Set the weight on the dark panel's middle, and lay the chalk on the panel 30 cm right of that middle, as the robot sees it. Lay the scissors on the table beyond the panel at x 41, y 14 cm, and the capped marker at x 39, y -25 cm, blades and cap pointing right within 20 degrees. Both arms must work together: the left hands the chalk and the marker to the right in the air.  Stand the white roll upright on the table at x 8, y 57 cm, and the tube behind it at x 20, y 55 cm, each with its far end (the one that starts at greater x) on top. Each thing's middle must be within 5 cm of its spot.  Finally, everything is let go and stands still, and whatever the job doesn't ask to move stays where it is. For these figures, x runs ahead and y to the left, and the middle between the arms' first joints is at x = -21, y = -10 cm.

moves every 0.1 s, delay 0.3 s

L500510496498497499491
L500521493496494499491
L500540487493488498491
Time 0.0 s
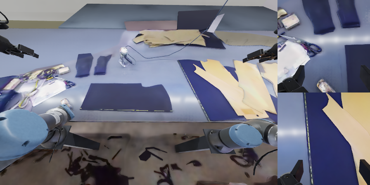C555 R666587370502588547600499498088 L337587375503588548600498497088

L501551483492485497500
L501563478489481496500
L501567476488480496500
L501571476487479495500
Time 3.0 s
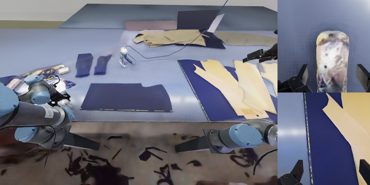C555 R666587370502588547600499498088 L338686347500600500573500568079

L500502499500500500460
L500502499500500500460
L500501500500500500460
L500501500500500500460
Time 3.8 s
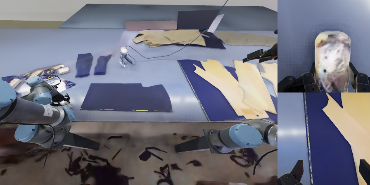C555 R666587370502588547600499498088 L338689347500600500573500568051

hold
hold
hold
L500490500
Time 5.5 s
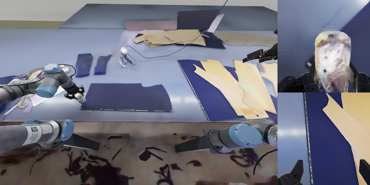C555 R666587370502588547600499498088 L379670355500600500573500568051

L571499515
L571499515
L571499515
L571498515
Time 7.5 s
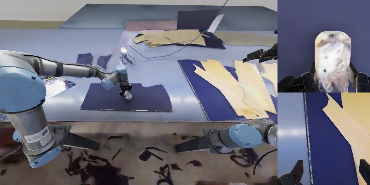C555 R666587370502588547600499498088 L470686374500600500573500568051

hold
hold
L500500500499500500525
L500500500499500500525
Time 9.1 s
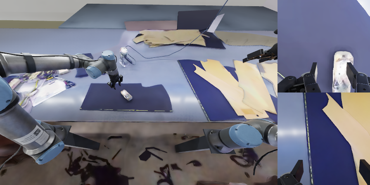C555 R666587370502588547600499498088 L449663379500600500570500571050

L430501519501495500500
L430501519500496500500
L429501519500496500500
L429501520500496500500
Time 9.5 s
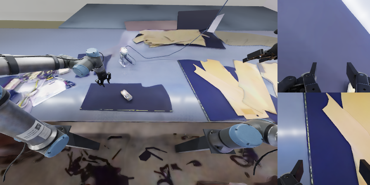C555 R666587370502588547600499498088 L426664386500600500566500575050

L430501519500495500500
L430501519500496500500
L429501519500496500500
L429501519501496500500
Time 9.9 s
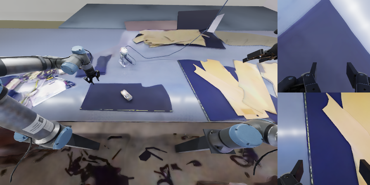C555 R666587370502588547600499498088 L400664393500600499562501578050

L429501519501495500500
L430502519500495500500
L430502520500496500500
L429502520500496500500
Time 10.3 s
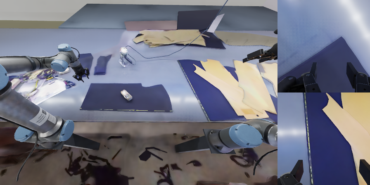C555 R666587370502588547600499498088 L374665400500600500558501582050

L429502519500496500500
L429502520500496500500
L432501518500496500500
L435501518500496500500
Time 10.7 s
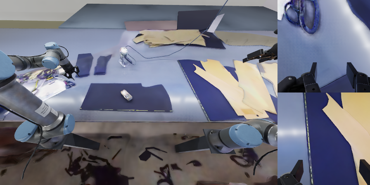C555 R666587370502588547600499498088 L345666408500600500553500585050

L446501514500496500500
L454502513
L467501508500498500500
L475500507
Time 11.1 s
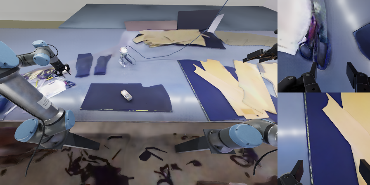C555 R666587370502588547600499498088 L321667415500600500548500588050

L488500503
L494500502
hold
hold
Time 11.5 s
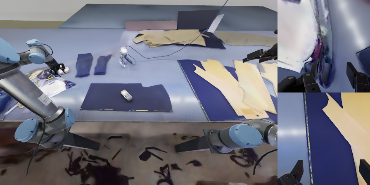C555 R666587370502588547600499498088 L309667418500600500546500589050

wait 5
L499509499
L499519498
L499531498
L499535498
L499534499
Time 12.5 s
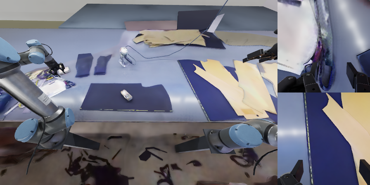C555 R666587370502588547600499498088 L308669418500600500546500589050

L500531499
L500525499
L501522499
L500514499
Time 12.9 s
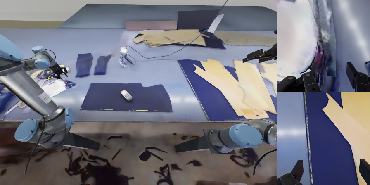C555 R666587370502588547600499498088 L307681418500600500546500589050

L501510499
L501505499
L501505500
L501503500500500500460
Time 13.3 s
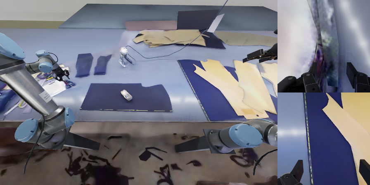C555 R666587370502588547600499498088 L307688417500600500546500589050

L501502500500500500460
L501501500500500500460
L501501500500500500466
L501500499500500500477
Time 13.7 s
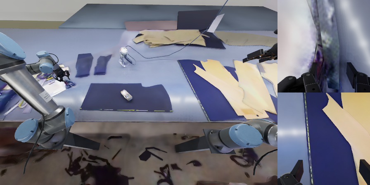C555 R666587370502588547600499498088 L307689417500600500546500589043

L501500499500500500477
L501500499500500499477
hold
hold
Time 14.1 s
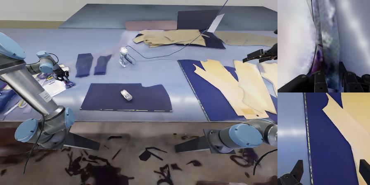C555 R666587370502588547600499498088 L307689418500600500546500589023

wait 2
L500490500
L500480500
L500461501
L500449501
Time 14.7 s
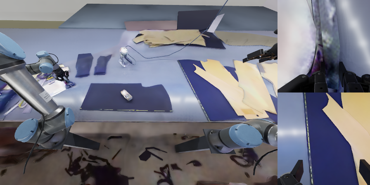C555 R666587370502588547600499498088 L308689417500600500546500589023

L514446503500510501490
L529451504500519501490
L545471505500528500490
L548487506501530500490
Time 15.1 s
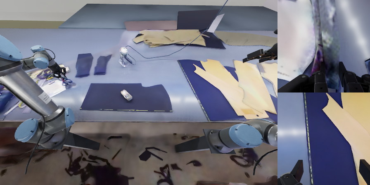C555 R666587370502588547600499498088 L308676417501600499547500588023

L552499506501532500490
L552499505501532500490
L552499505500532500490
L551500506500532500490
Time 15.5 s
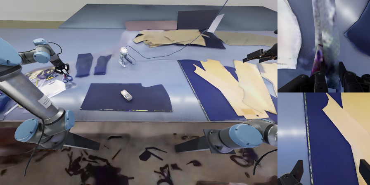C555 R666587370502588547600499498088 L324666419500600499574500568023

L552500506500532500490
L551500506500532500490
L552500506500533500490
L552500505500533500490
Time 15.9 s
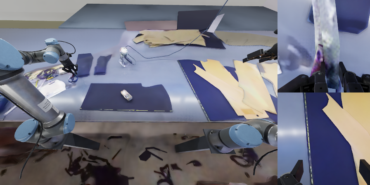C555 R666587370502588547600499498088 L343666421500600499595500532023

L552500505500532500490
L552500506501532500490
L552500506500532500490
L552500506500532500490
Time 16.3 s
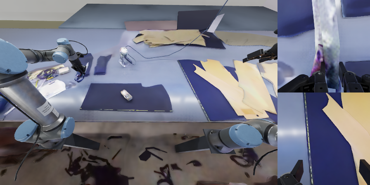C555 R666587370502588547600499498088 L362667422500600499600500491023

L552500506500532500490
L551501506500532499490
L552500506500532499490
L552500505500532500490
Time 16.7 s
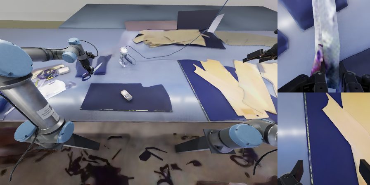C555 R666587370502588547600499498088 L381667424500600499587500451023

L552500505501532500490
L550501505500531500490
L547501505500529500490
L544501505500528500490
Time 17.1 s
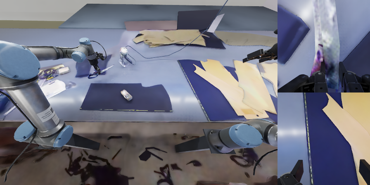C555 R666587370502588547600499498088 L400667426500600499560500420023

L539508504500525500490
L537515504500523500490
L529525503500517500490
L521530503501513500490
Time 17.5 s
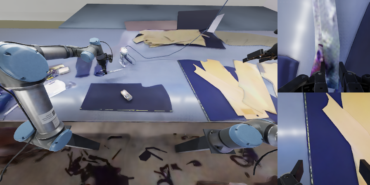C555 R666587370502588547600499498088 L416668428500600499531500405023

L511532502500507500490
L507531500500504500490
L503526500
L502522500
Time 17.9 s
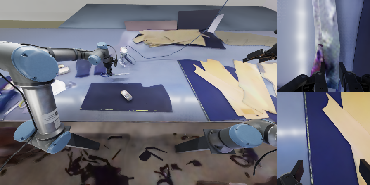C555 R666587370502588547600499498088 L427677429500600500506500400023

L500516500
L500512500
L500506500
L500503500
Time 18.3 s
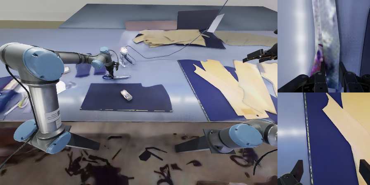C555 R666587370502588547600499498088 L428687429500600500504500400023

hold
hold
L500500499500500500527
L500500499500500500527
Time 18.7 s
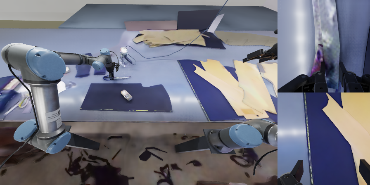C555 R666587370502588547600499498088 L428689429500600500504500400023

L500490499500500500527
L500479500500500500520
L498460501500500499507
L496449502
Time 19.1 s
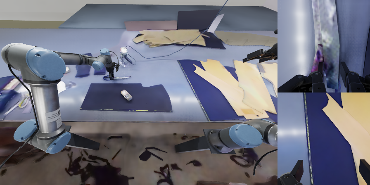C555 R666587370502588547600499498088 L428689429500600500504500400037

L477446502501498500481
L461450503501496500481
L441468503500493500481
L434484503500493500500
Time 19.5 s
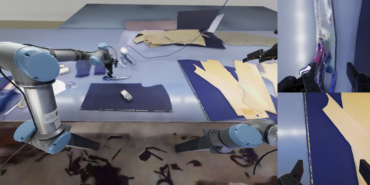C555 R666587370502588547600499498088 L427675429500600499504499400051

L428497503500492500500
L429498504501493500500
L429500503500492500500
L429500503500492500500
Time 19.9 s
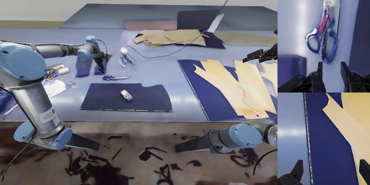C555 R666587370502588547600499498088 L406665430500600499512499401032

L428500503500492500500
L429500503501493500500
L429500503501493500500
L429500503500492500500
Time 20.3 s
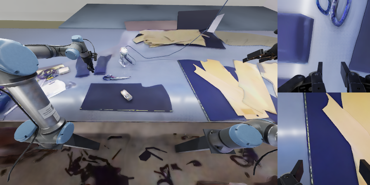C555 R666587370502588547600499498088 L379665431500600499522499402032

L428500504500492500500
L429500503500492500500
L429500504500493500500
L429500504500492500500
